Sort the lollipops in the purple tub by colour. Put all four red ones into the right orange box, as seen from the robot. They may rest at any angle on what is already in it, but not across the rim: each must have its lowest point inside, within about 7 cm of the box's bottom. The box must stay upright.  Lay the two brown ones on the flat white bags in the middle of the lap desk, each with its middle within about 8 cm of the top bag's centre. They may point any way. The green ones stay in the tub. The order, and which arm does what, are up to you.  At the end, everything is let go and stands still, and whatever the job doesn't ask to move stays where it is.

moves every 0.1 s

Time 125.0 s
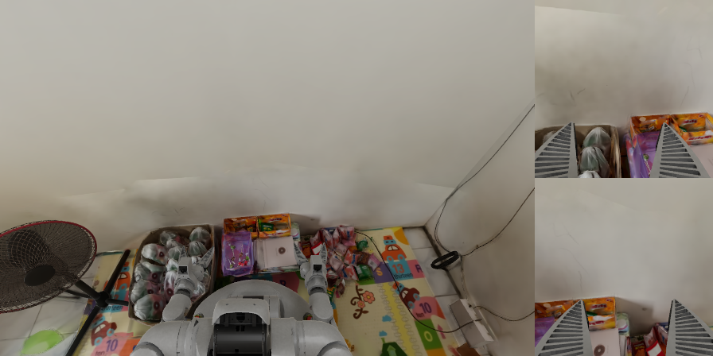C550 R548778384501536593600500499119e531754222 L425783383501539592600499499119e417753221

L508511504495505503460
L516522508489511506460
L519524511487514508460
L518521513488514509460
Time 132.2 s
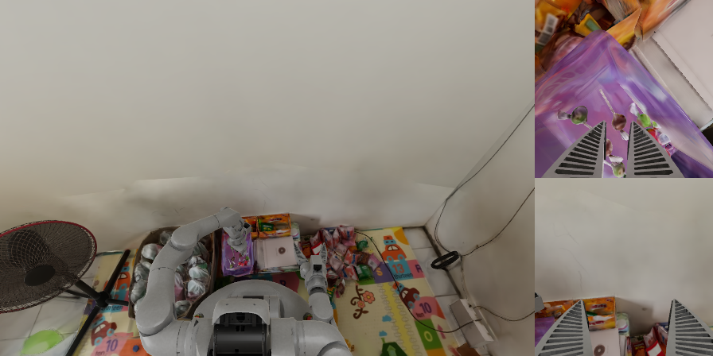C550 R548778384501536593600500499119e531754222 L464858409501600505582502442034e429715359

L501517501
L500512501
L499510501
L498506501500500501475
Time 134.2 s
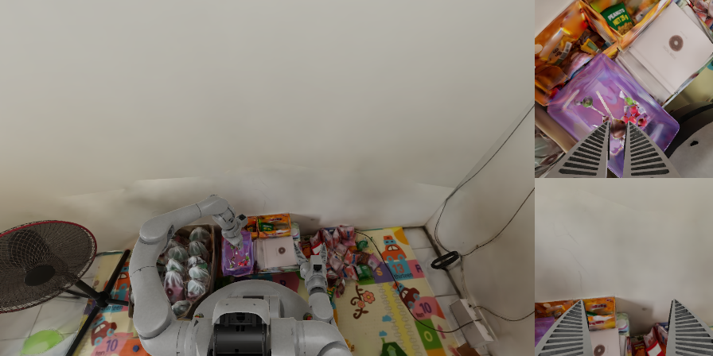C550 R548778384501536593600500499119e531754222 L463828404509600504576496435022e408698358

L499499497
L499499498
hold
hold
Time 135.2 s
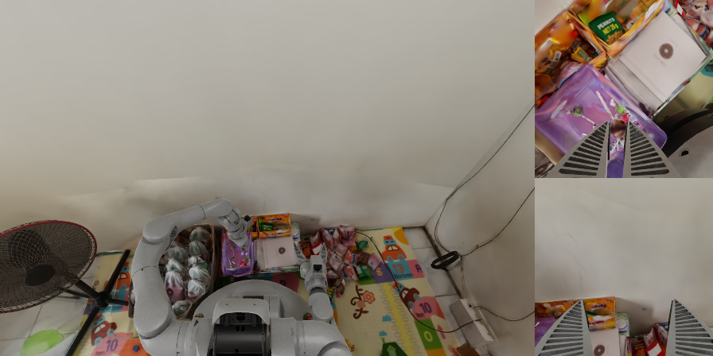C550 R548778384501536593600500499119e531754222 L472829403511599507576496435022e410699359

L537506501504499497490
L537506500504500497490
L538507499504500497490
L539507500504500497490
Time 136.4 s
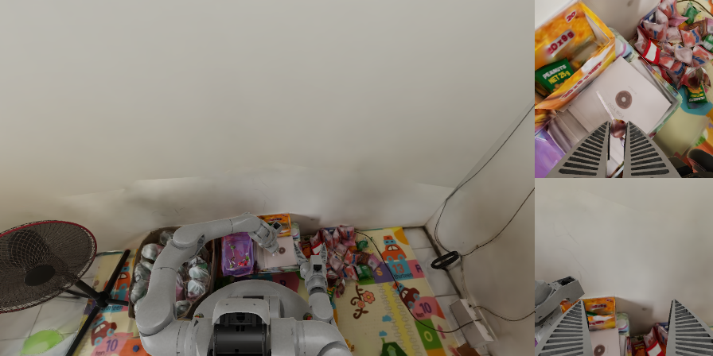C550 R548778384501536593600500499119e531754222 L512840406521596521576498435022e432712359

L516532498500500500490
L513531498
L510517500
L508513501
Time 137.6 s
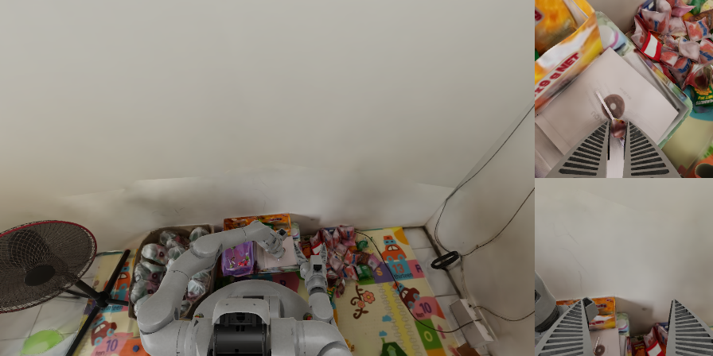C550 R548778384501536593600500499119e531754222 L518856407520596520576498435022e447721355

L503506502
L502505502501499499514
L501504501501499499513
L500503501501500500511
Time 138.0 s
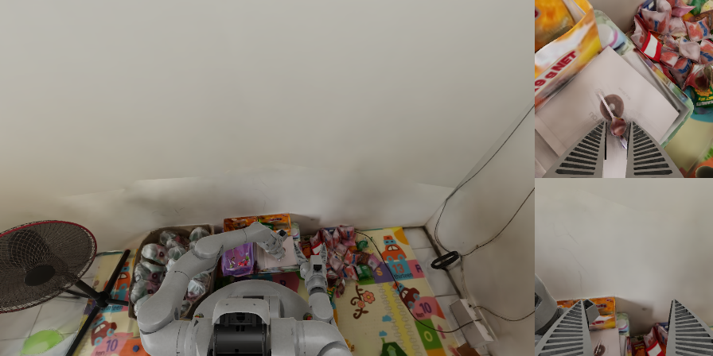C550 R548778384501536593600500499119e531754222 L519858407521596521576497435032e448722354

L500501502
hold
hold
hold
hold
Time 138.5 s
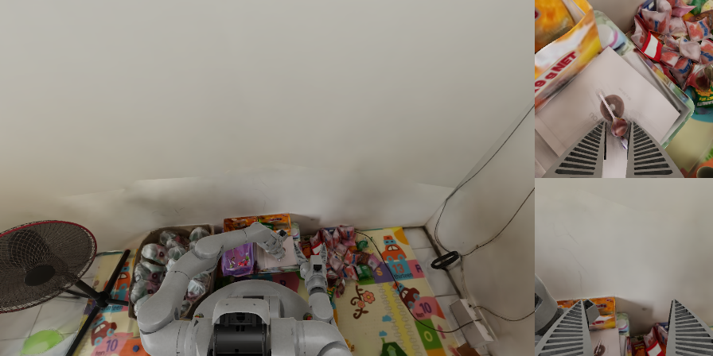C550 R548778384501536593600500499119e531754222 L519858407521596521576498435033e447722354

hold
hold
L494483497
L488465495
L478453495499499501500
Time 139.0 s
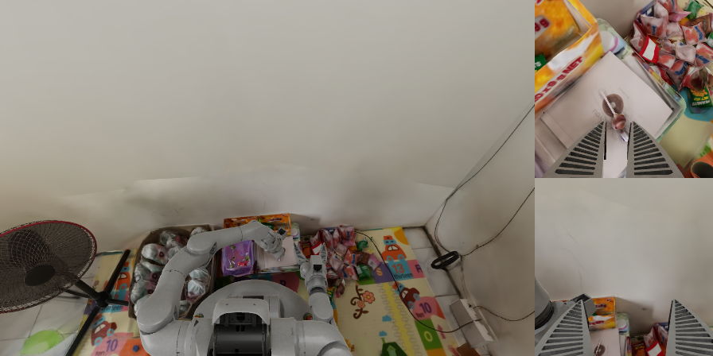C550 R548778384501536593600500499119e531754222 L517849405521595521576498435033e440719357

L471451495499499502500
L466464497498497505500
L462477498498496506500e476493502
L463483498497496507500e480495501
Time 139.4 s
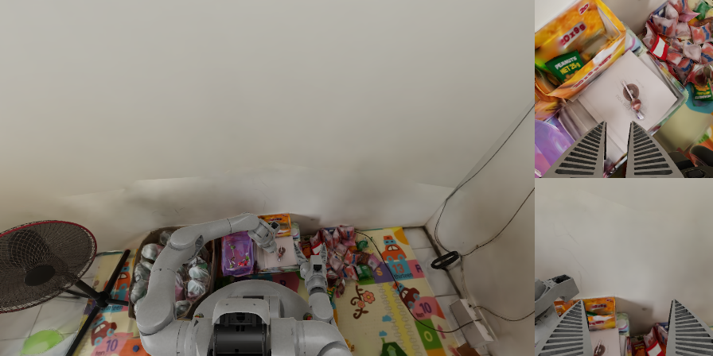C550 R548778384501536593600500499119e531754222 L504836405514597520580501439033e427713359

L475492495497498504500
L475497496498497505500
L467497497497495507500
L462497498496495508500e499483503
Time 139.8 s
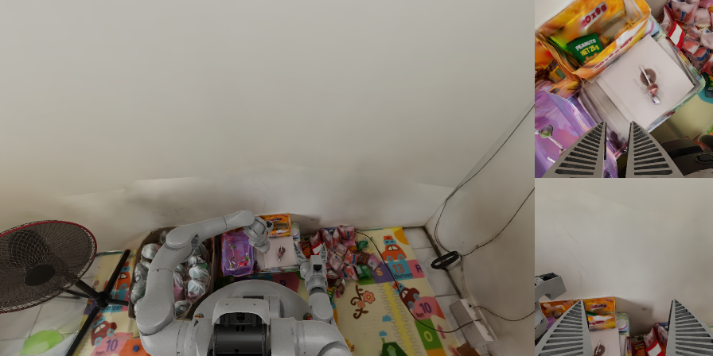C550 R548778384501536593600500499119e531754222 L493835402505599516583505444033e424712359

L473497500498497506500e502480503
L476493506499496505500
L471493503498495506500
L462496501497494508500
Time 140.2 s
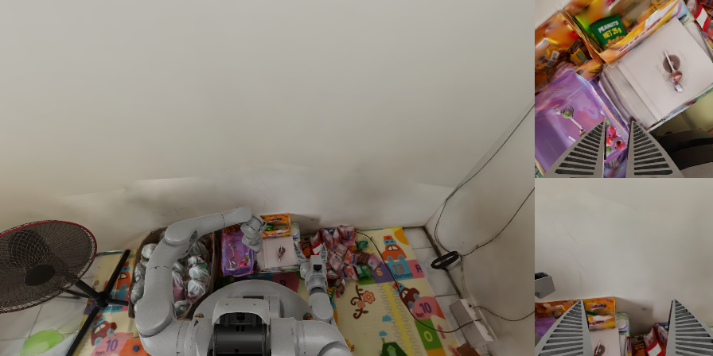C550 R548778384501536593600500499119e531754222 L481834403495599513585511449033e425707360

L473497499498496505500e503483502
L474499500498497505500e505482502
L470497504498496506500
L463500502497494508500
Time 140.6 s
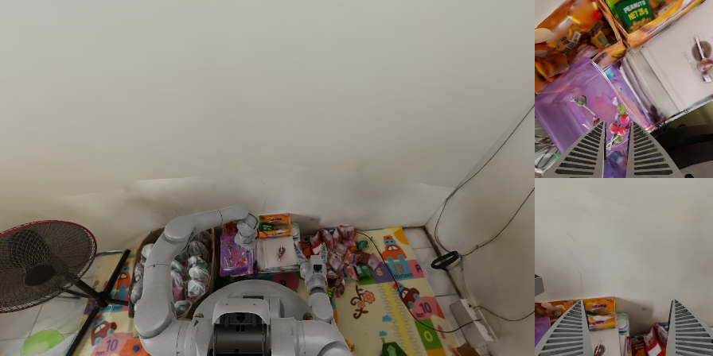C550 R548778384501536593600500499119e531754222 L469835402486599509588516455034e426703361

L475500499498497506500
L481511499499498503500e510495500
L481521499498498503500e514499500
L484519506500498502500
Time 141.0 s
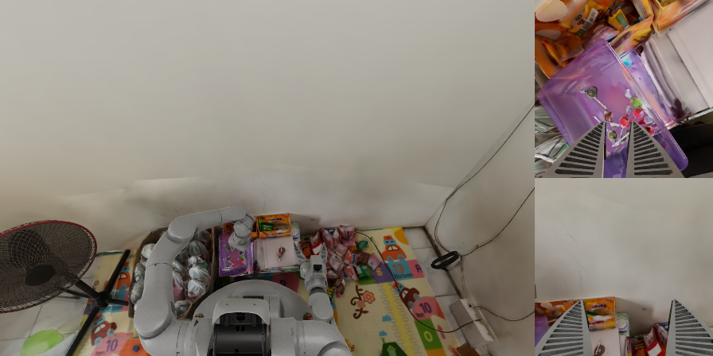C550 R548778384501536593600500499119e531754222 L460840403480598506588520458034e429703361

L491512502
L494515496e512503499
L496516499e515503499
L502511504
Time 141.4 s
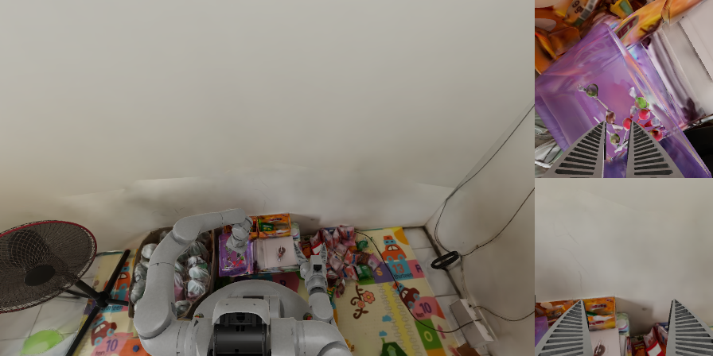C550 R548778384501536593600500499119e531754222 L457847402480598506588521457034e433705360

L500510503500499500500
L498511499
L499509498
L499507497
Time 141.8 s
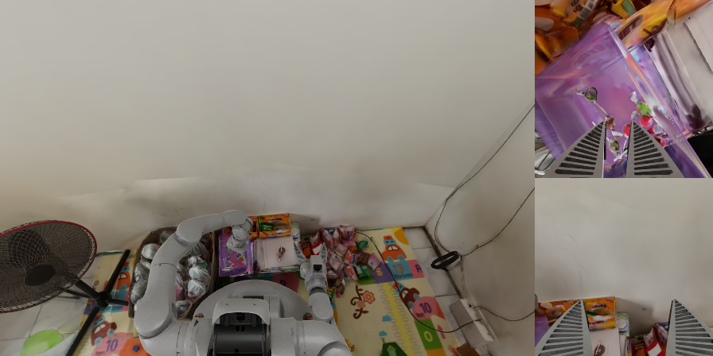C550 R548778384501536593600500499119e531754222 L456850404480598506589521459034e435707360

L499506497
L498506497
L498506497
L498505497e507501499
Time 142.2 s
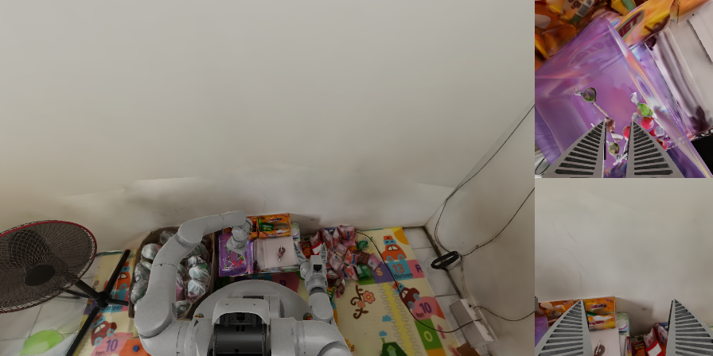C550 R548778384501536593600500499119e531754222 L455853403479598506588521458034e436709360

L499503497e506499499
L504498502
L503498501
L503499500
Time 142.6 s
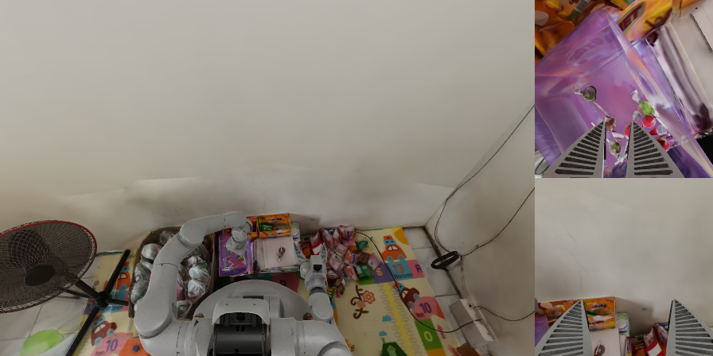C550 R548778384501536593600500499119e531754222 L455853403479598506588521458034e437709360

L503499499
L502499499
hold
hold
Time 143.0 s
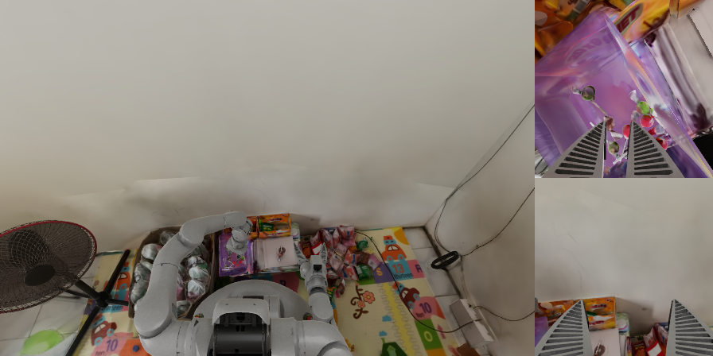C550 R548778384501536593600500499119e531754222 L456853403479598505588521458034e436709360

hold
L490504501500494498500
L480508501501488496500
L478516500501488496500
L481520499500492497500
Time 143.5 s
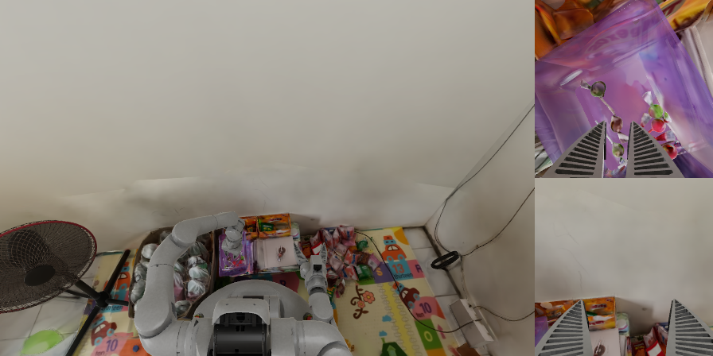C550 R548778384501536593600500499119e531754222 L450857404484599504594517470034e430710360

L489519499500496498500
L492515500
L496512499
L497510499
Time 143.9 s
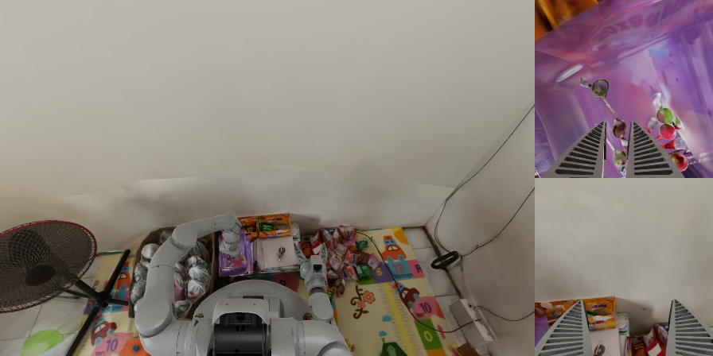C550 R548778384501536593600500499119e531754222 L448862404485599504595515473034e430713359

L498506499500501501475
L498503499500501501475
L498502499500500501489
L498502499500500501491
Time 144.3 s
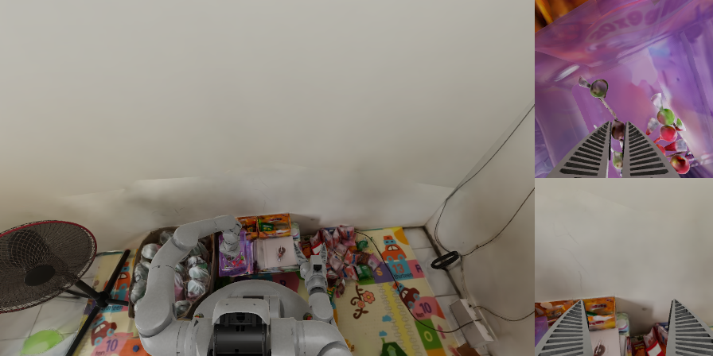C550 R548778384501536593600500499119e531754222 L448863404485599504595516472019e431714359

L498501499500500500491
L498501499500500500491
L500490499
L502479498499502500490
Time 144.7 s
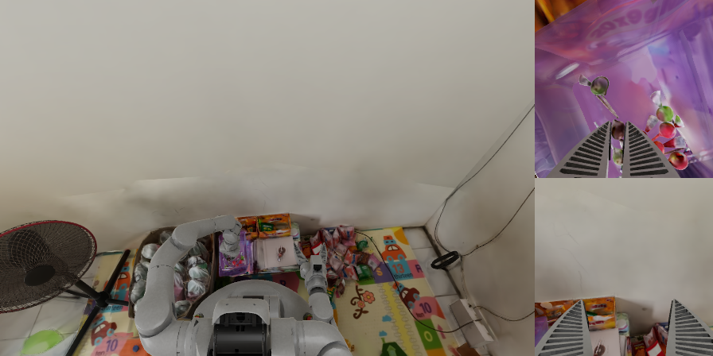C550 R548778384501536593600500499119e531754222 L448860403485599504595516472019e429712359

L505467501500508499490
L505461500500514498490
L503465501499518497490e475474501
L502471501499519496490e477479499
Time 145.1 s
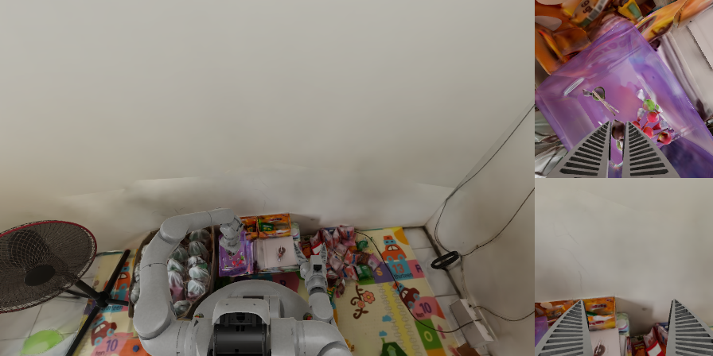C550 R548778384501536593600500499119e531754222 L452847404490599507588512454019e422701360

L499479495498518497490
L501481496499518497490
L501482498499518497490
L500483498499518497490
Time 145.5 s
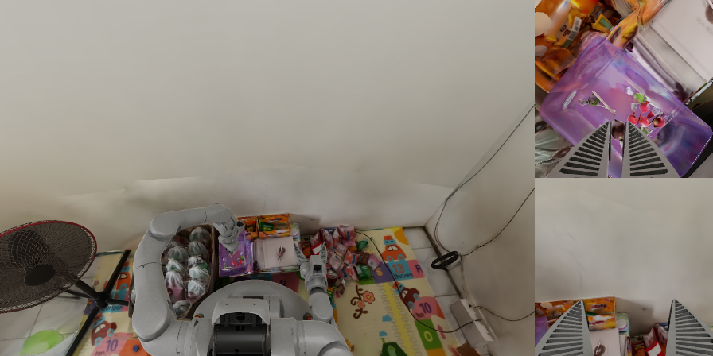C550 R548778384501536593600500499119e531754222 L453840404497600507574507433019e416694360

L500483498499519497490
L500483498499519497490
L500483498499518497490
L500483499499518497490
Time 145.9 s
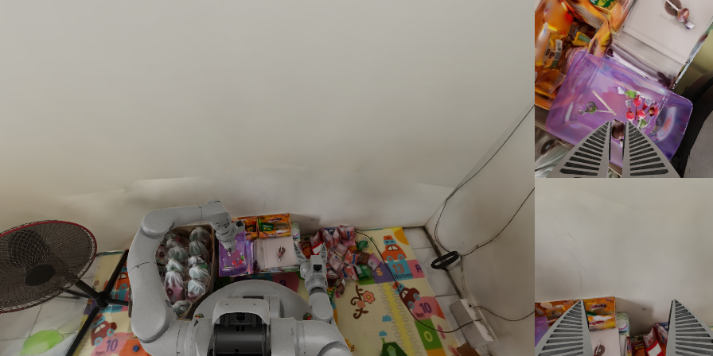C550 R548778384501536593600500499119e531754222 L454833403504600506554503416019e412688359

L503483501499518496490
L504482501499518496490e489488495
L502488501500510498490e491495497
L500497499
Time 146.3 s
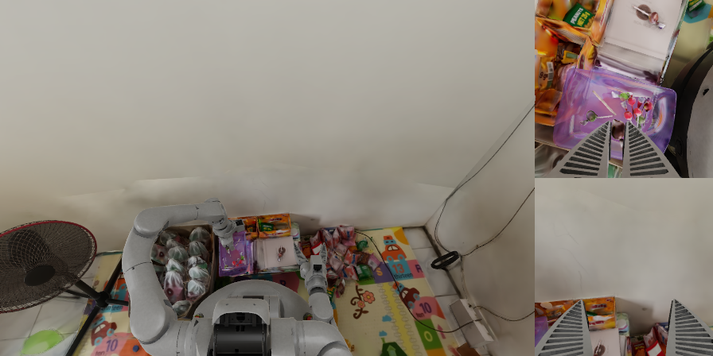C550 R548778384501536593600500499119e531754222 L455828403509600504537500407019e409684357

hold
L498501500
L498501500
L498501500
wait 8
L515502501501500498490
L530504501502499497490
L537506498502499496490
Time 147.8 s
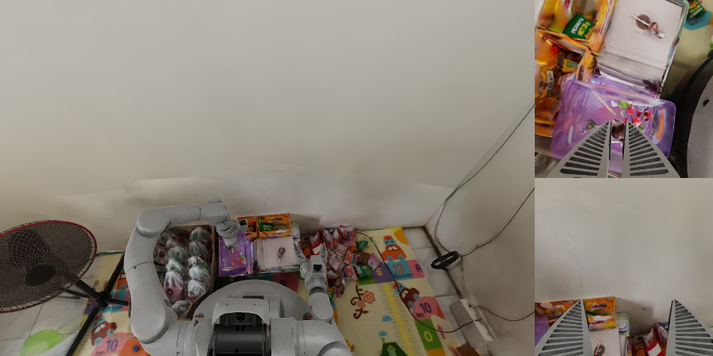C550 R548778384501536593600500499119e531754222 L462829404511599506538502408019e411686358

L536507497502499496490
L537507497502499495490
L540507498502499495490e505518503
L528505498501499496490e503515502
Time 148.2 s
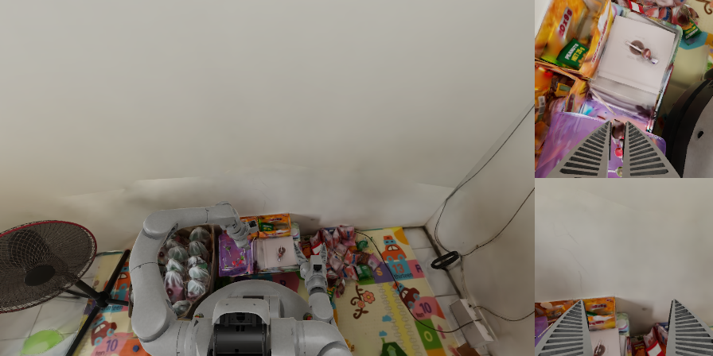C550 R548778384501536593600500499119e531754222 L476831405517598510539503408019e414691359

L523508495500499497490
L530507498502499497490
L540506498502499495490
L528505497501500496490
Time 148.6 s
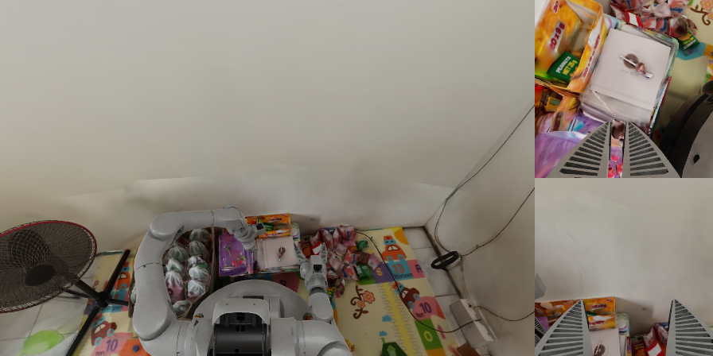C550 R548778384501536593600500499119e531754222 L486833404520597513541503409019e418695360

L527509499501500497490
L532513502502499496490
L539517500502499495490e515526501
L532524500501499496490e517529500
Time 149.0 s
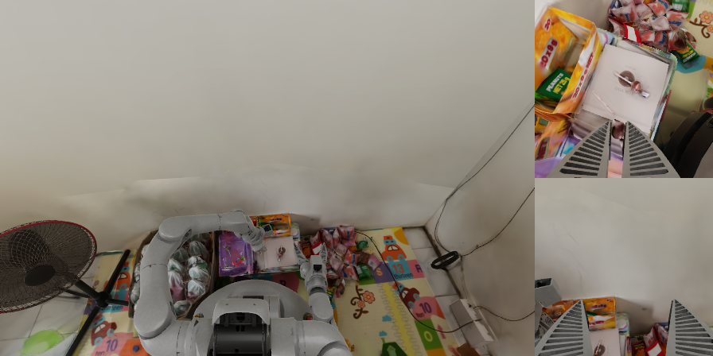C550 R548778384501536593600500499119e531754222 L498838406525596516542505409019e423702361

L523532499
L520530499
L516517498
L512515499
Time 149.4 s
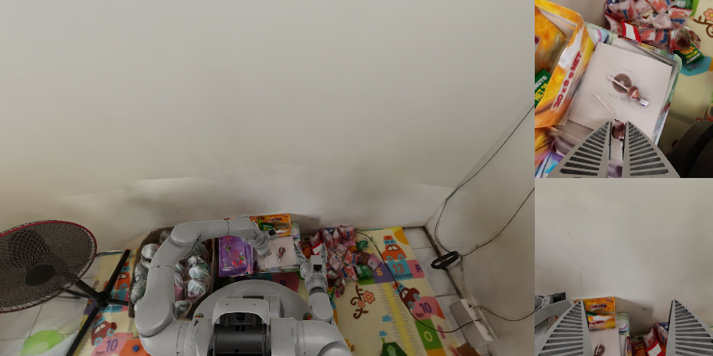C550 R548778384501536593600500499119e531754222 L503848406525596516542504410019e430710360

L510516501
L509516500
L509512500
L508510500
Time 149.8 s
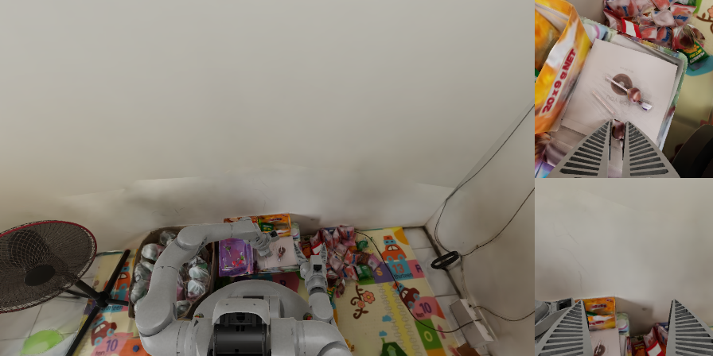C550 R548778384501536593600500499119e531754222 L505854407525596516542504410019e435713359

L507508500e504510498
L506506500e502509498
L504507497
L503507497
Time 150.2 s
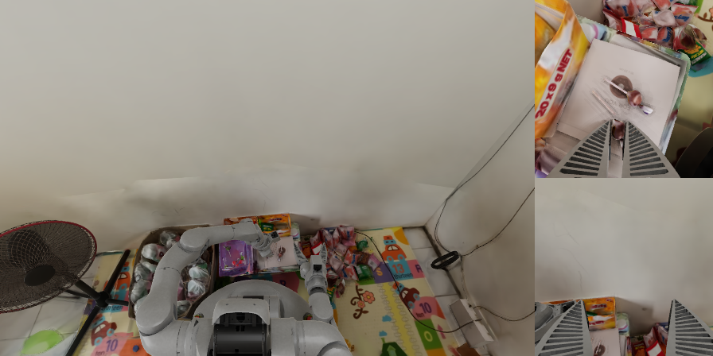C550 R548778384501536593600500499119e531754222 L506856407525595516542504410019e436716358

L504505498
L504503499
L504502499500500499517
L504502500500500499517
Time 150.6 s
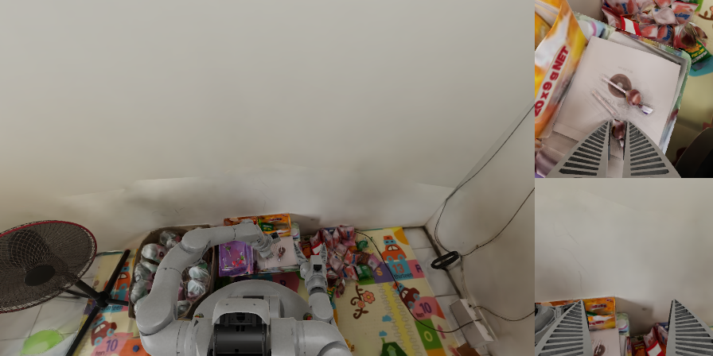C550 R548778384501536593600500499119e531754222 L507858407525596516543504410027e437717358

L503501500500500499513
L504500500
L504499499
L504499499
L503499500
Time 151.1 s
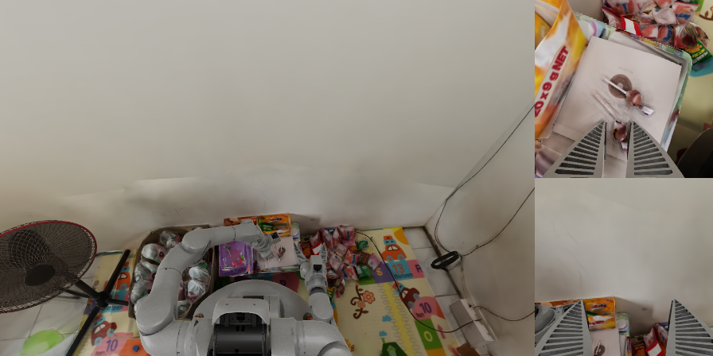C550 R548778384501536593600500499119e531754222 L507858407525595516543504410033e438717358

L503500499
L501500499
hold
hold
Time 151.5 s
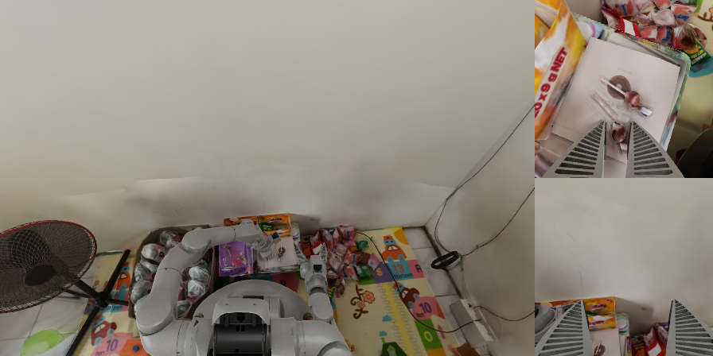C550 R548778384501536593600500499119e531754222 L507858407526595516543504410033e436717358

L495482498
L490464496
L481450498500501501500
L477446498
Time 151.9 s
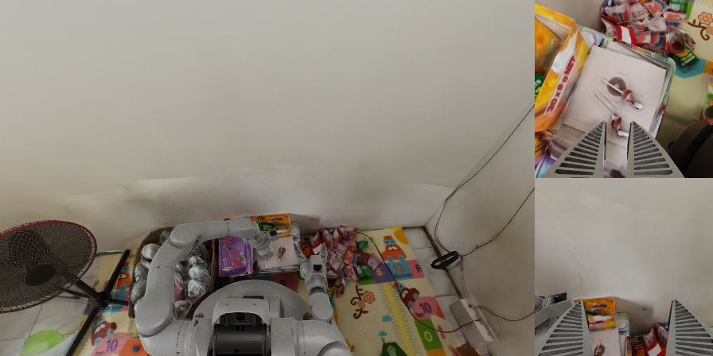C550 R548778384501536593600500499119e531754222 L504844404527595515541502409033e427709360

L464453500498505503500e464469501
L452463500495508504500e469469499
L450481500494509505500
L456491504494510505500
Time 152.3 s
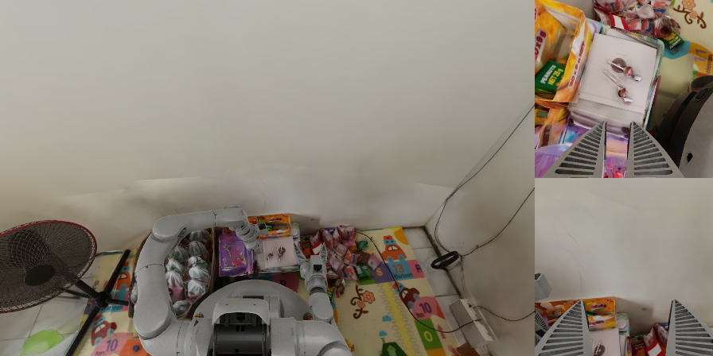C550 R548778384501536593600500499119e531754222 L487833402522597504530497405033e418698360

L463494505495510505500
L465494507495509504500
L466496505495509504500e500494500
L466497505495509504500e500497500
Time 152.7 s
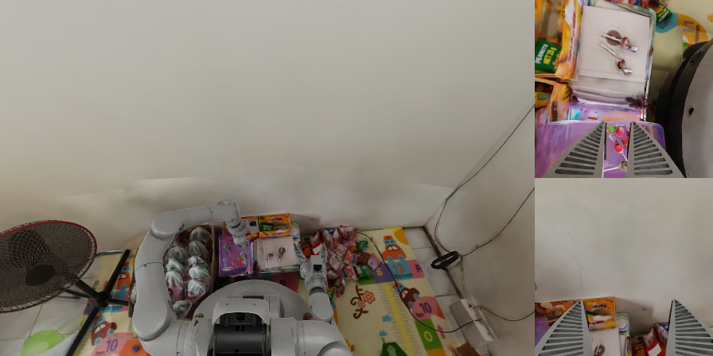C550 R548778384501536593600500499119e531754222 L472833403516599493517490402033e419694360

L465500502494509504500
L464502503494510504500
L467502503495510503500
L474513500496508503500
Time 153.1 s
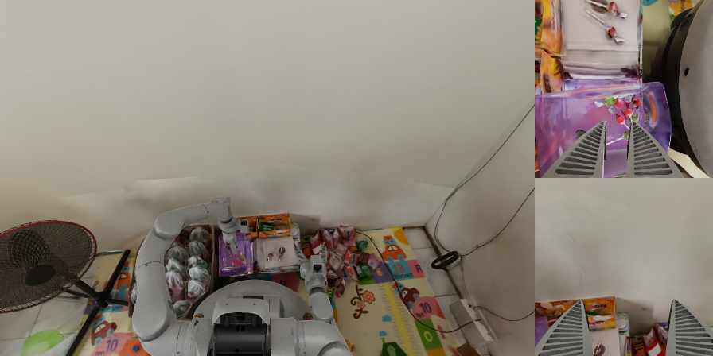C550 R548778384501536593600500499119e531754222 L458835403509598483504483402033e421696360

L481522498497506502500
L486526494497505502500
L491517496498503501500
L498516496
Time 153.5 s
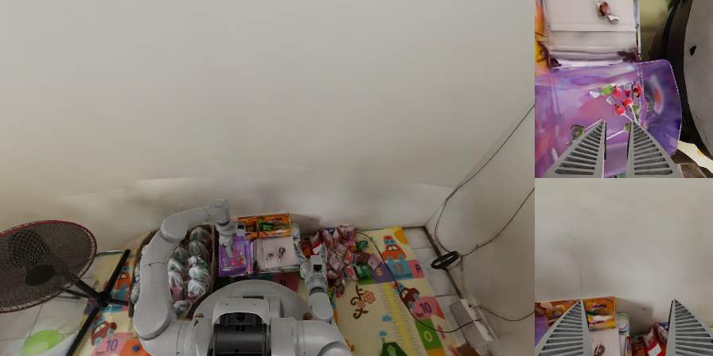C550 R548778384501536593600500499119e531754222 L453842401506598479499479402033e424702361

L500517497
L500517497
L500514498
L500511499
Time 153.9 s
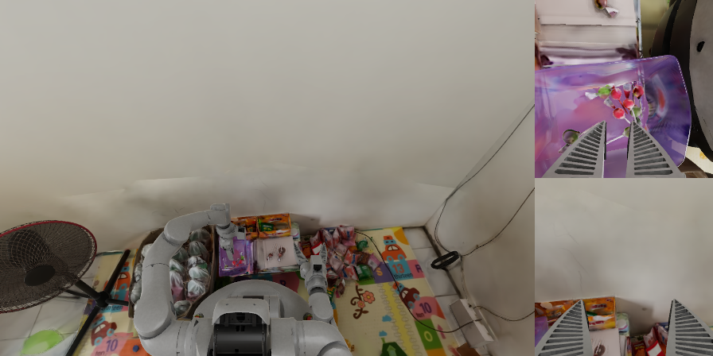C550 R548778384501536593600500499119e531754222 L453848400506598479499479402033e425706360

L500509499
L500507500
L500507500
L500506501
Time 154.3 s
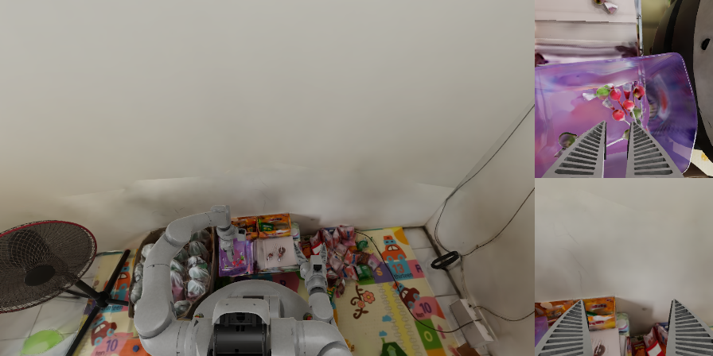C550 R548778384501536593600500499119e531754222 L453851399506598479499479402033e426708360

L500506500
L500506501
L500504501
L500502501
